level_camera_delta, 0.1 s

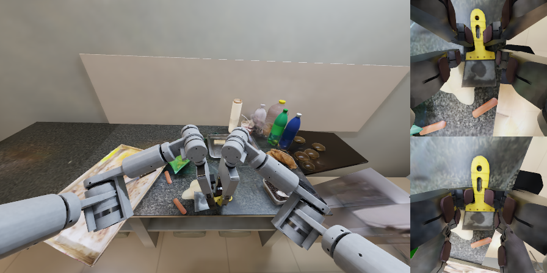R 108 746 422, -7 100 0, 10 1 -100, 24. L 64 728 417, 24 97 2, 6 0 -100, 102. Base. Camera 760, 2 60 80, 100 -4 0

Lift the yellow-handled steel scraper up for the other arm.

R500495497501499500530 L504499497500500500500 B500500500
